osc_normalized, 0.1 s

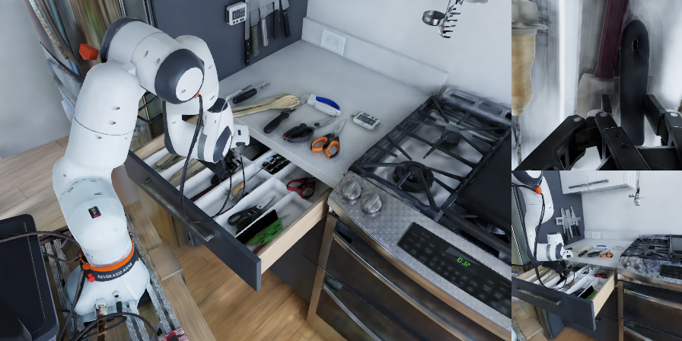R 441 258 -115, 15 20 -97, -35 93 14, 38. Camera 33 -660 873, 35 61 -71, 87 -50 0

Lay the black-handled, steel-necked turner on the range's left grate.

[-0.004, 0.013, -0.003, 0.000, 0.000, 0.000, 0.15]
